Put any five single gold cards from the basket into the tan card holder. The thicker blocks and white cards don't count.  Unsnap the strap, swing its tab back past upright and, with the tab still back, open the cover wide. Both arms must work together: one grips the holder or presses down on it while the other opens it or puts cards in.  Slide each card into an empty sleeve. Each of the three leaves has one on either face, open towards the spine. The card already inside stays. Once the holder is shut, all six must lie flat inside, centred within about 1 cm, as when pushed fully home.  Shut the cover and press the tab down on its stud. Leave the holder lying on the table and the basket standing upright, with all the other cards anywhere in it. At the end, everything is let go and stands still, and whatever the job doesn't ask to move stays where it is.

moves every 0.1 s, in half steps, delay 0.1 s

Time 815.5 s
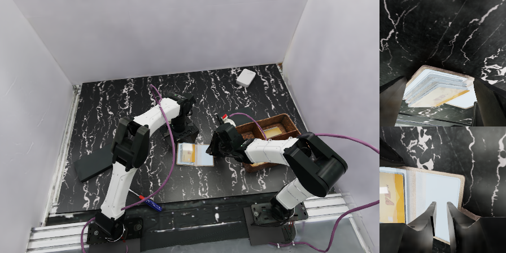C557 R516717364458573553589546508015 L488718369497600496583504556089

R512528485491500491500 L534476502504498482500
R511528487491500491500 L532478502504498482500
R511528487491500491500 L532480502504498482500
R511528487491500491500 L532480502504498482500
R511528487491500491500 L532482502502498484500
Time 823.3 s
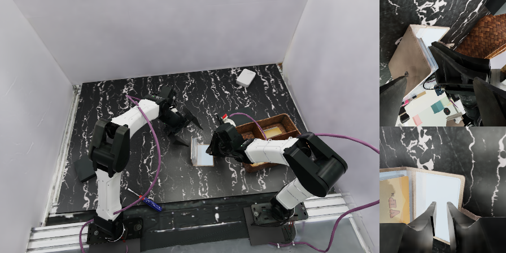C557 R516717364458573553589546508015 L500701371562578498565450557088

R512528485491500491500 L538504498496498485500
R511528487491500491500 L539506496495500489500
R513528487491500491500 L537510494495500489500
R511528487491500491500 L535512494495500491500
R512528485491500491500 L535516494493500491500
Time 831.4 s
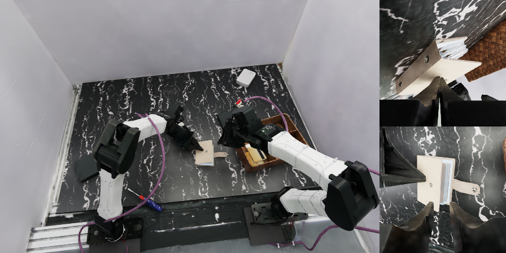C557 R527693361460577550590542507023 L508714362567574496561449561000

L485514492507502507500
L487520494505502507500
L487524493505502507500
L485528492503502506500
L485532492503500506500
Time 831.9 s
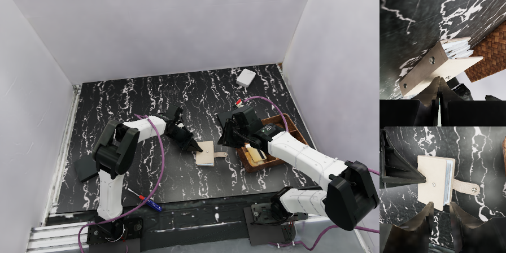C557 R528693361461577550590542506023 L508715362568574497561447559000

L485538492501500508500
L483538492501500508500
L483538492501500510500
L483536492501500510500
L483534492499500510500
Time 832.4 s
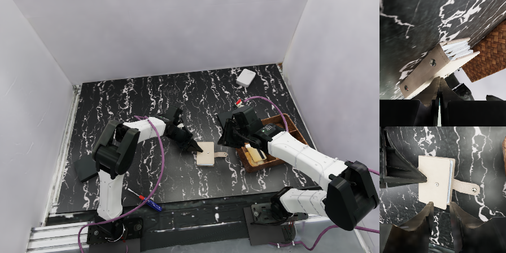C557 R528693361461577550590542506023 L508715362569573498560445558000

L483534492499500510500
L483534492499500510500
L483532490499500510500
L485530490497500510500
L485530490497500512500
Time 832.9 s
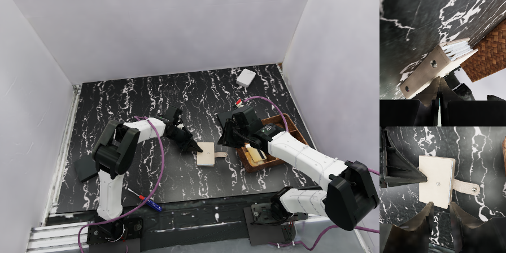C557 R528693361461577550590542506023 L508715362570572498559444557000

L485530490495500511500
L485528490495500511500
L485530490495500511500
L485530490495500511500
L485528490495500511500
L485530490495500511500
L485530490495500511500
L485530490495498511500
L477530489495498511500
L469532489494498513500
L455532487494498513500
L443532484494498515500
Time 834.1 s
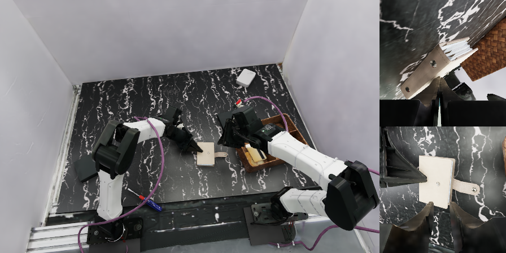C557 R528693361461577550590542506023 L508715362570571499559442556000

R482508496499502508512 L430532482494498517500
R463516492500502514512 L417530483492496519500
R447522490500502520509 L415530483492496521500
R435520489501500524500 L416530481489498523500
R426512492503500528500 L424524480492500519500
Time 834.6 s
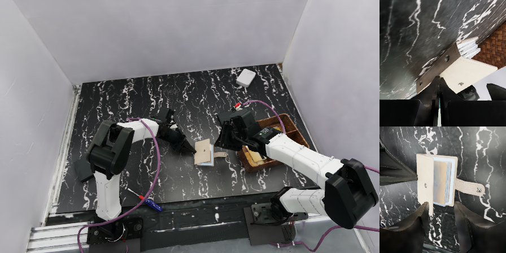C557 R524698360458576549588546504035 L497719361566575500562446557000

R426506496505502531500 L442502481493500509500
R442498498505502525500 L454496481491498505500
R446496500505502525500 L458492481491498505500
R452494501506502523500 L466490484492498503500
R452496497504500521500 L468488484492498503500
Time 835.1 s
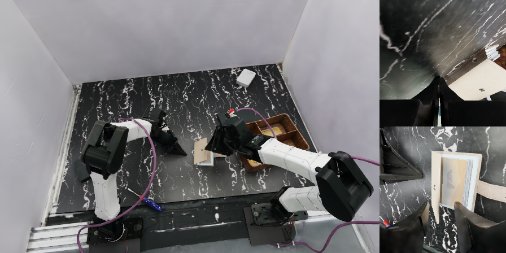C557 R516701359450570550583556504035 L490721360563578500565448556000

R458498495504500517500 L470488485492498501500
R470492499505500513500 L471486487492498501500
R478490500505500511500 L473486487492498501500
R486490500503498506500 L475484487492498501500
R488492497 L475484487492496499500
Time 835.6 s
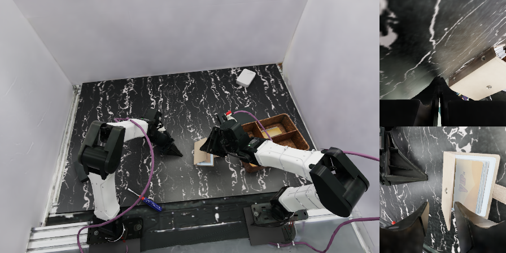C557 R511702358445566551579562504035 L485721360561579499566450556000

R490496495 L473484487494496499500
R490496497 L479484488494496499500
R492496497 L487484491494498499500
R494498497 L493484493494498499500
R496498498 L495484493
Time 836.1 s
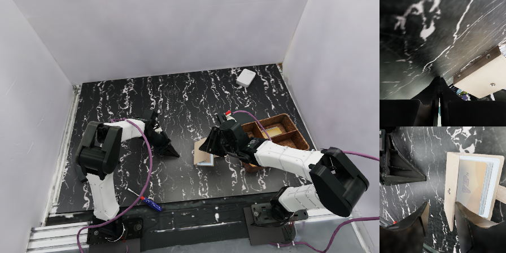C557 R510701358445565551578562505035 L482721359561579499566450557000

L496484496
L496484496
L496484496
L498484498
L502486502
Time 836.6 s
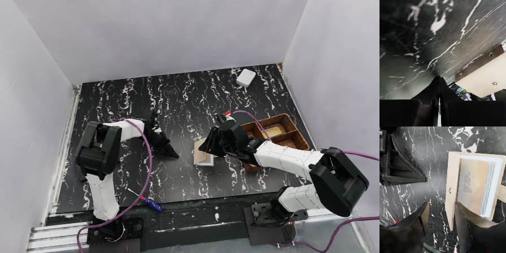C557 R510701358444565551578562505035 L481721357560580496566453558000

L505488507
L507490509
L507490511
L507490511
L507492511
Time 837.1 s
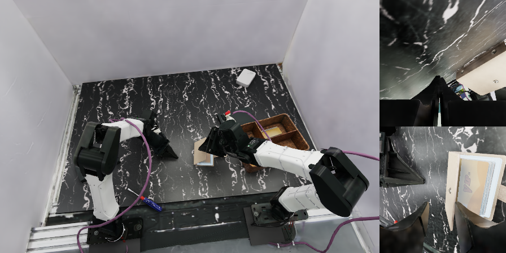C557 R510701358444565551578562505035 L481720357560580496566454559000

L505494509
L505494509
L505496507
L504496504
L504498504
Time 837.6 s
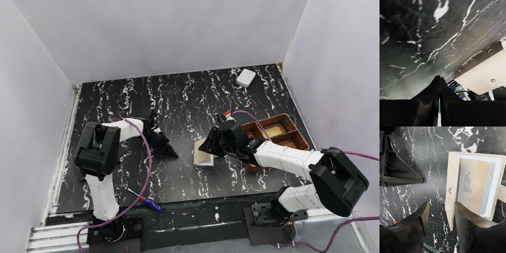C557 R510701358444565551578562505035 L481719358561579497565452559000

hold
hold
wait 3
R515486494
R530470485
R545466479497502492534 L518484504500500498500
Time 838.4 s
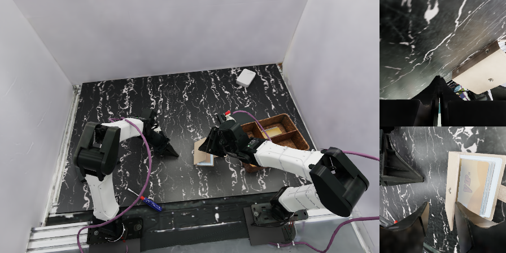C557 R510701358444565551578562506035 L481719358561579497565452558000

R555468472494502481534 L537466510501500494500
R562490471486504464525 L553454516499500490500
R565500473483504450500 L561448511497502490500
R567500477484506444500 L564460501495500491500
R573502478485506438500 L565474493493500493500
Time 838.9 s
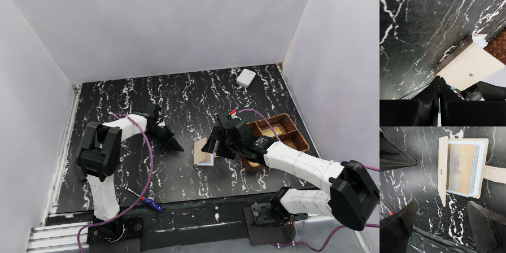C557 R517695353452573549584554502069 L489712363565576500563446556000

R561510479485504450500 L562490489490498495500
R548514483490502463500 L563494493493498493500
R537510490495502475500 L556504500496496496500
R525502495498502484500 L552516504
R516496500499500490500 L546528503
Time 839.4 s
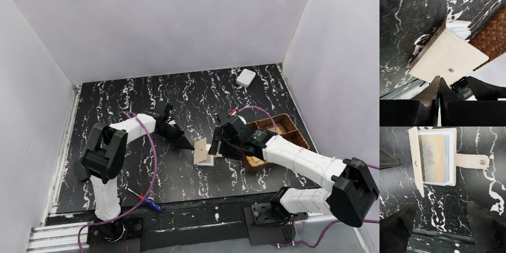C557 R524697350468584544593537497069 L500708361568573499561445557000

R510494501501500492500 L540536504
R506492503503500494500 L528548505495498506500
R504494504 L515554506495498510500
R502496502 L505556507497498512500
L499554506497498512500
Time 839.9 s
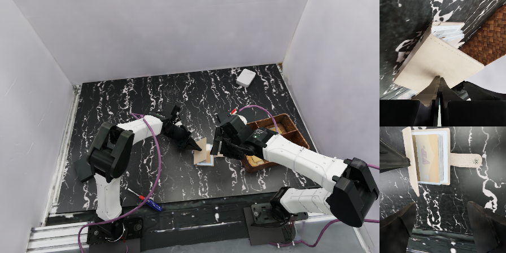C557 R525696350472585545594533497069 L506710361569572498560445558000

L498554504499498512500
L498554502499498510500
L496554502499498510500
L496556500499498510500
L494556497497498510500
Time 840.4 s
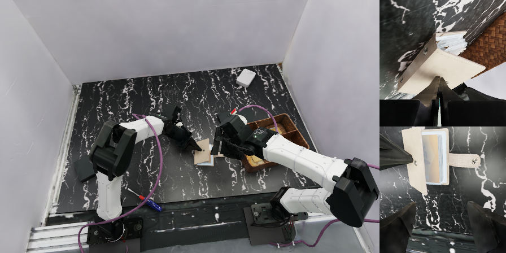C557 R526696350473585545595532497069 L507713362569573499560444557000

L492554495497498512500
L491552491495498511500
L491548491495498511500
L491548489495498511500
L491548489495498511500
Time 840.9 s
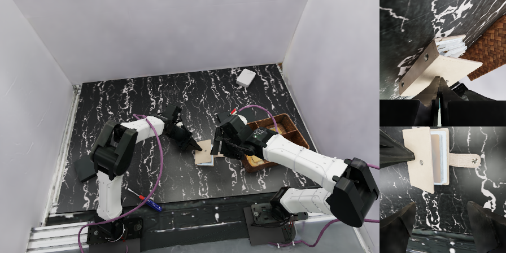C557 R526696350472585545595532497069 L507713363569573499560444557000

L491544489493498509500
L489540489493500509500
L487532489493500509500
L485528486493500509500
L485526486493500509500
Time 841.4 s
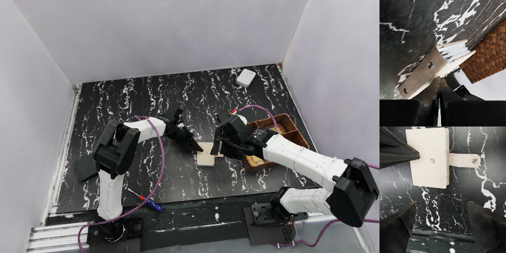C557 R526696350472585545595532497069 L508715363569573499560444557000

L485526486493500509500
L485526486493500509500
L487526487493500509500
L487526487493500509500
L487526487493500509500
L487526487493500509500
L487526487493500509500
L487526487493500509500
L487508487493500509500
L487492487493500509500
L469478487493500509500
L451464489495500510500
R484510498497498490521 L425456486495500510500
R468520496494498479521 L403448489497500508500
R462524496493498475516 L408444496
R470532495492502467500 L413434502507502495500
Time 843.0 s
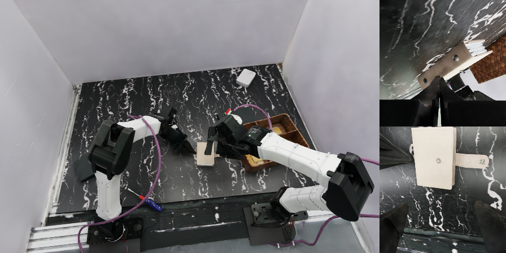C557 R520697350473586543596530500090 L498717360562578495563453562000

R483532494492506463500 L423422506513506489500
R489530495494508463500 L433418505516508486500
R494532495494508465500 L429420506516508484500
R506534497496508467500 L429426506514508483500
R512532499497508470500 L433430503514508483500
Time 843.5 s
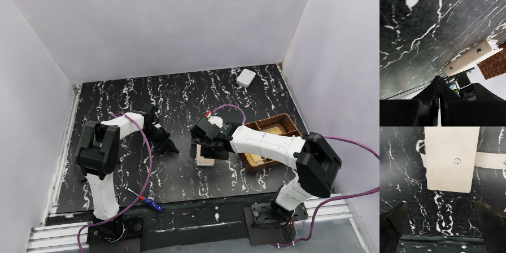C557 R511702350486591539599515501090 L480715361559580495564457563000

R516524498499506476500 L455432503514508481500
R520520498498506478500 L467430506516508480500
R524516499500506482500 L477428508516506480500
R522516502500506482500 L477428512516504480500
R522518500500506484500 L478428516516502480500
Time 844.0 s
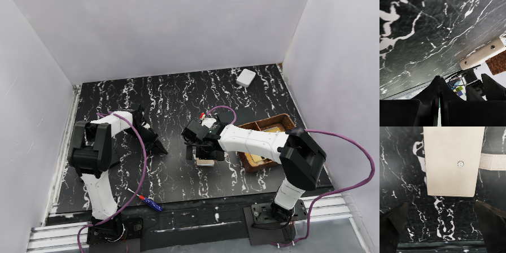C557 R509706350494592538600506500090 L468715359559580492566458563000

R520516500500504484500 L484428516518502482500
R522512498500504486500 L492428519518504482500
R520510500502504486500 L496428522520502482500
R520510500502504486500 L493428523520502482500
R520512500502504486500 L493430527520500482500
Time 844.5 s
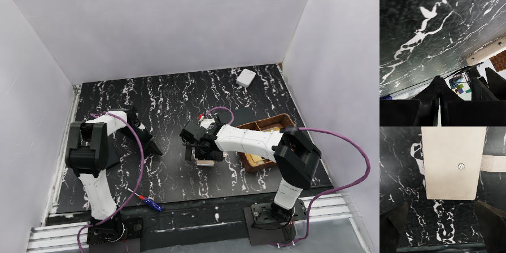C557 R509708350497593538600504499090 L464714358559580490566458562000

R520510498500504486500 L495428530520500482500
R522508498499504488500 L501430530520500482500
R522504500501504488500 L506430533522500482500
R524504499501504488500 L510432533522500482500
R524504499501504488500 L510432533520498482500
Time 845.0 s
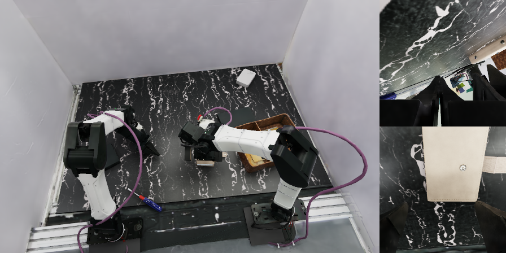C557 R508709351498593538600503499090 L462714357559580490567458562000

R524504499501504488500 L510432533520498482500
R522504498499502490500 L510432533520498482500
R516504498499502492500 L511436529520498484500
R510502497 L510450519516498486500
R506502499 L509472507507500491500
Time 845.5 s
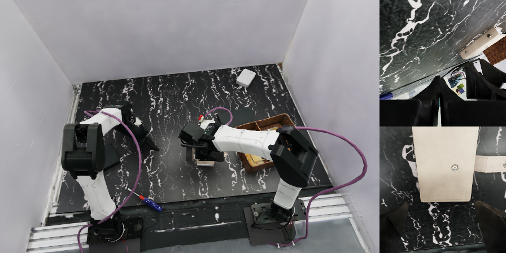C557 R511709350503593538600498498090 L462706361563577498564449558000

L506494501501500494500
L502506498
L500508498
L500510500
L500510500
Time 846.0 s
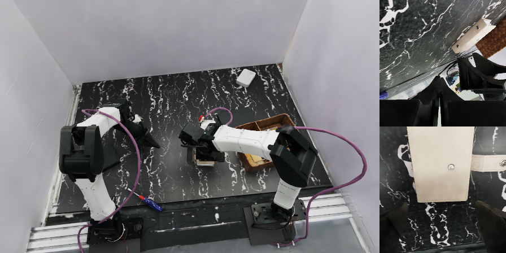C557 R512710350504593538600497498090 L463704361566575498562447558000

L498510500
L500510500
L500510498
L500510498
L498508498
L498506498
L498504498
L498504498
hold
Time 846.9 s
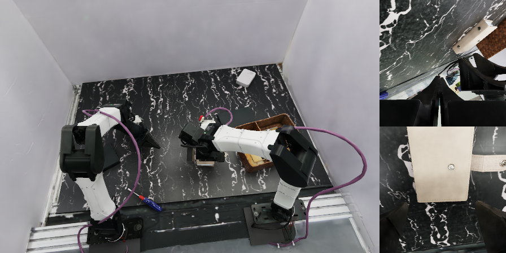C557 R511710350504593538600497498090 L463705361566575498562447558000

hold
R499510508
R498522516
R498522514
R501532512
R505534509
R509534507
R512532503
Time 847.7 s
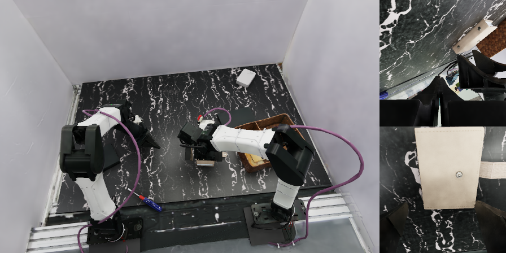C557 R509712352501592539600500497090 L463705361566575498562447558000

R516534500496498496500
R516534498496498496500
R518538498496498496500
R518540498496498496500
R516536498496498496500
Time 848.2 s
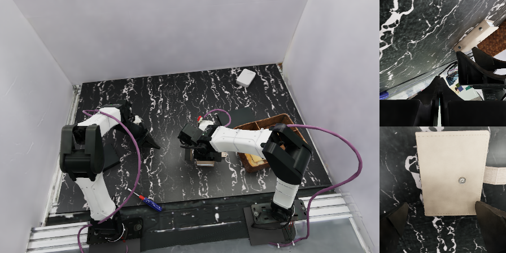C557 R509714353501592540600500497090 L463705361566575497562448558000

R516534498496498496500
R516534498494498495500
R516534498494498495500
R516534498494498495500
R516534498496498496500
R516534498496498496500
R516534498496498496500
R518534498496498496500
R516534498496498496500
R516534498496498496500
R518534498494498495500
R516534498496498496500
R518534498496498496500
R518520498496498496500
R518504498496498496500
R520490498496498496500
R520476498496498496500
R528470499496498496500
R532464498496498496500
R528472497
R525484497
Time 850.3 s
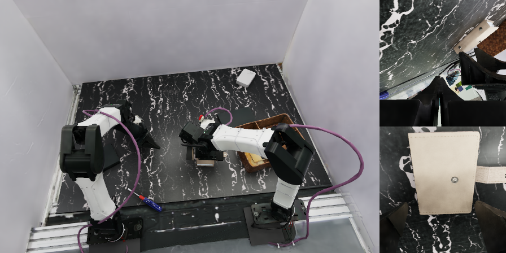C557 R512712353503592539600498497090 L463705361566575497562448558000

R519492496
R519504496
R517510494
R517514494
R517514494
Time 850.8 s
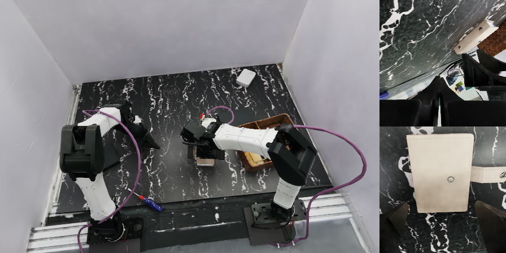C557 R512711354503592539600498497090 L463705361566576497562448558000

R515512494
R515508496
R515508494
R515508494
R515508494
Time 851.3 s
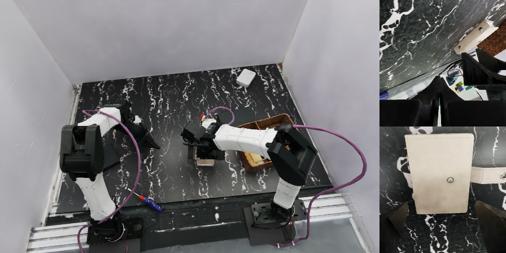C557 R512712353503592539600498498090 L463706361566576497562448558000

R513504495
R504498496
R498494498
R496494500
hold
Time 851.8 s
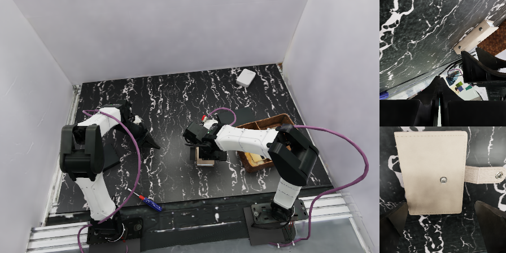C557 R514713353503592538600498498090 L463706361566576497562448558000

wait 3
R496502500
R492504499
R490508499
R492514501
R492518503
R494524501
R496524500
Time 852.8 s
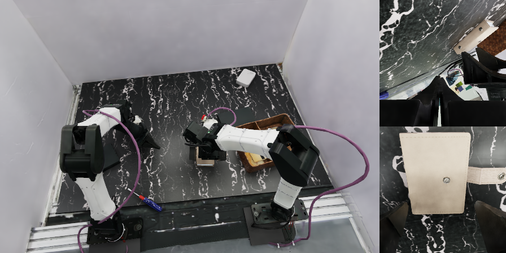C557 R513713353501592539600499499090 L463706361566576497562448558000

R500526498
R502524496496502496500
R502522496496502496500
R502522496497502494500
R502522496497502494500
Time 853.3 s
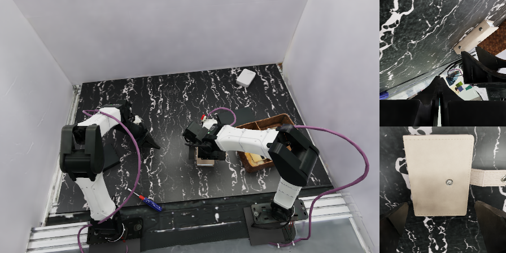C557 R513713354500592539600500499090 L463706361566576497562448558000

R502518496496502496500
R500510498
hold
hold
R498504498
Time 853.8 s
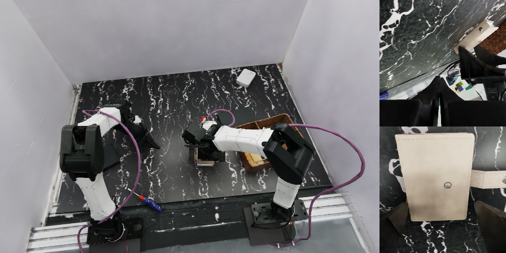C557 R513716353503593537600498498090 L463706361566576497562448558000

R500510498
R500514498
R500518498
R498514500
R498510500
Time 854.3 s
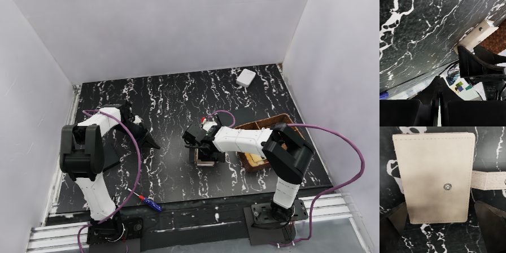C557 R513717353503593538600498497090 L463706361566576497562448558000

R498506500
hold
hold
R502504496
R502502496
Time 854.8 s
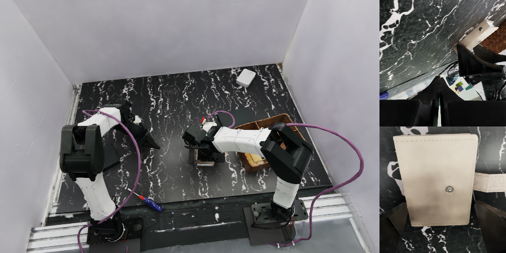C557 R513718354502593538600499497090 L463706361566576497562448558000

hold
hold
hold
R498500500500498500495
R496500500500500500495
R494500499500500500494
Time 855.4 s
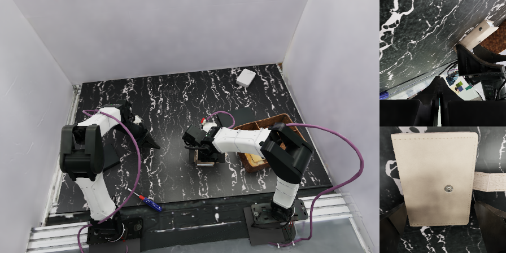C557 R513718353503593538600498497086 L463706361566576497562448558000

R494500501500500500494
R494498501500500500495
R494496503502500500494
R496494504500500500494
R498494504500500500494
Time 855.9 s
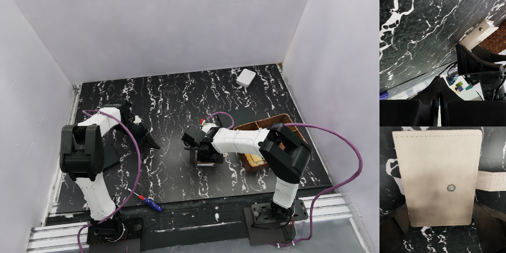C557 R512719353502593537600498498077 L463706361566576497562448558000

R500494504500500500494
R500494504500500500495
R500494504
R500494504
R500496504500500500507
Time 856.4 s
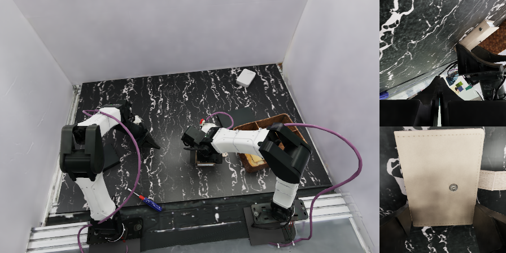C557 R512719353503593537600498498075 L463706361566576497562448558000

R500496504
R500496504
R498498504
R498498502
hold
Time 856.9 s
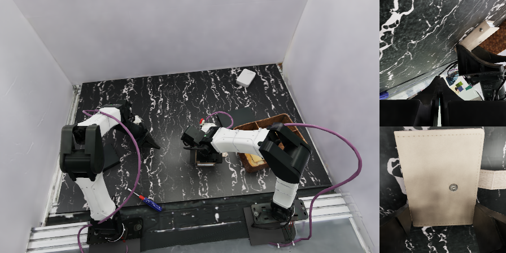C557 R512719353503593537600498498075 L463706361566576497562448558000

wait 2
R488496501
R476494497
R462494496
R453498491
R443502484
R440502481
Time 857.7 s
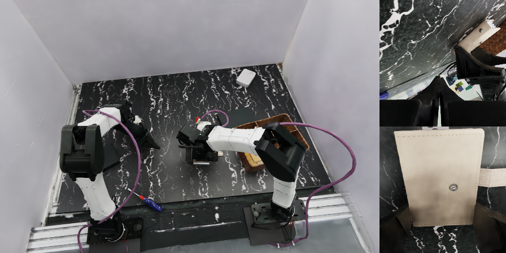C557 R505718353501593537600499500075 L463706361566576497562448558000

R440502481
R445500484502506498500
R461502486502506496500
R471502489502506496500
R479502490502506496500
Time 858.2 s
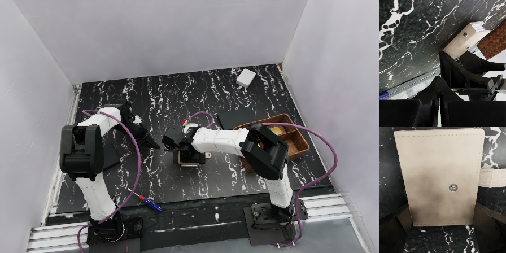C557 R494718351501593537600499500075 L463706361566576497562448558000

R481502492502506496500
R483502492502504496500
R489502493
R491504493
R489504493504504496500
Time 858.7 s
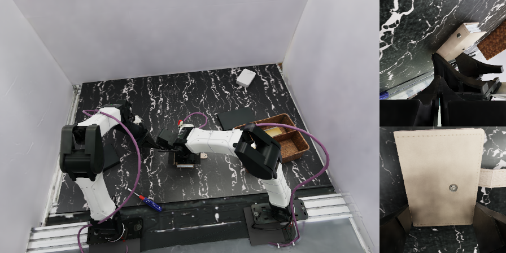C557 R490718351502593536600499499075 L463706361566576497562448558000

R485506492
R485506492
R492504495
hold
hold
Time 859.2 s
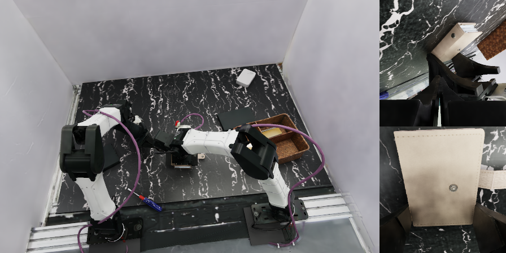C557 R488719350502593536600498499075 L463706361566576497562448558000

hold
R500500498504502498515
R500500498502502498515
R502502498502502498512
R504502498
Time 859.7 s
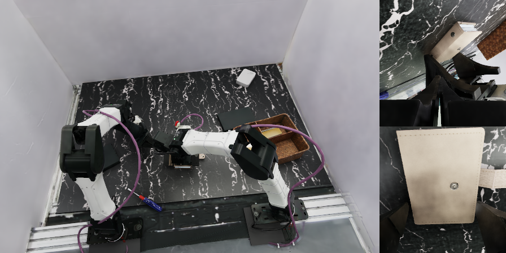C557 R487718350502592538600499498089 L463706361566576497562448558000

R506504499
R504504498
R504506496
R504504498
R502504498
R502502498
R502502498
R502482498
R504460498
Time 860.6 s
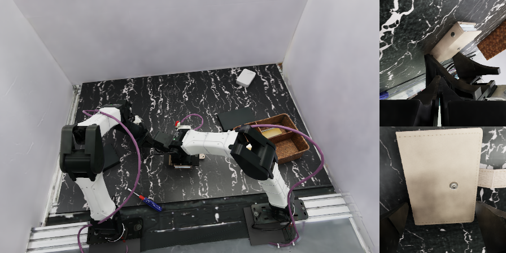C557 R488718350503592538600498497089 L463706361566576497562448558000

R508444501501500506480
R508430503502500514480
R517424506507500531485
R529420507509500543495
R537428512512500556495 L525508493
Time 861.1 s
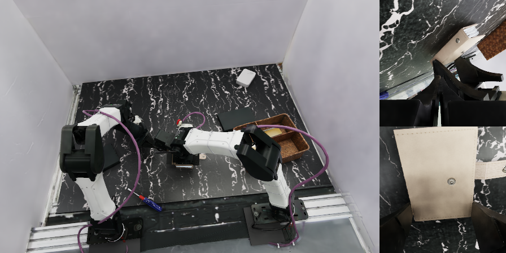C557 R492712348500592539600501497075 L463706361566576497562448558000

R526432523513500564495 L550514487
R517448532517498568461 L575522480
R510460535518494570490 L589518480
R510468539520490571490 L580514491
R512472542522488571490 L564512501506496499500
